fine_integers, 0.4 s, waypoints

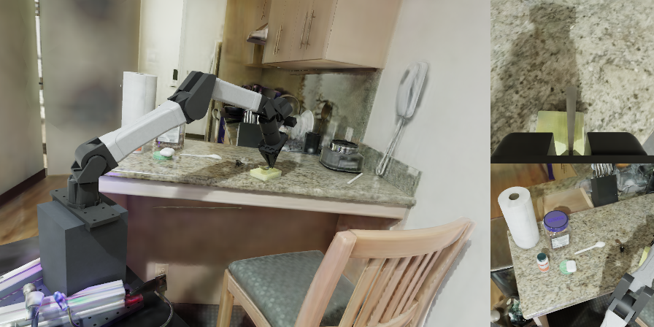R 603 -133 48, 63 0 -77, 0 -100 0, 4. Camera -302 -637 351, 79 54 -29, 60 -79 15
60304,-13260,4774,29580,65,10564,432

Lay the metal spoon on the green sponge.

60422,-13413,3599,29576,-38,10692,0
